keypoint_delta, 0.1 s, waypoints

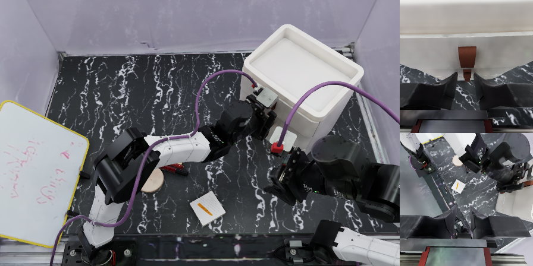R 136 674 281, -70 58 41, 50 0 87, 35. L 172 817 541, 71 28 65, 67 0 -74, 44. Camera 950, -3 86 51, 100 3 0

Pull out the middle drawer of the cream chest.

R500501499497500499503500506 L499504499502502495497502502
